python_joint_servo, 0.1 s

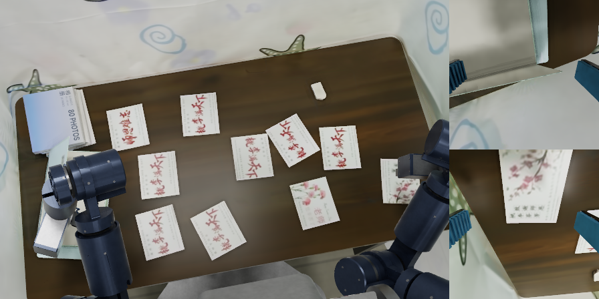R joints 125 -118 106 113 -43 -124 -19, 307 -456 94, 18 -4 -98, 22 98 0, 92. L joints -103 -117 -81 109 -132 122 125, 326 335 133, 1 29 -96, -92 39 11, 92. Camera 82 31 1211, 31 -6 -95, -18 -98 0
right.servo_j([2.185, -2.060, 1.845, 1.974, -0.744, -2.171, -0.327])
right.gripper.move(0.092)
left.servo_j([-1.797, -2.037, -1.415, 1.902, -2.303, 2.123, 2.188])
left.gripper.move(0.092)

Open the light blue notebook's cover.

right.gripper.move(0.091)
left.servo_j([-1.799, -2.036, -1.389, 1.885, -2.244, 2.109, 2.114])
